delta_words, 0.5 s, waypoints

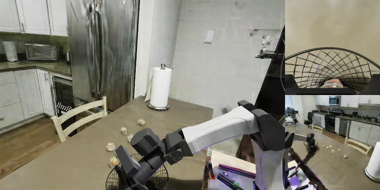R -26 479 314, -69 62 -37, -47 1 88, 45. Camera 499, 2 35 94, 100 -7 0

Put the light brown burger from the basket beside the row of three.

R left 2 away 1 cw 1 close 10
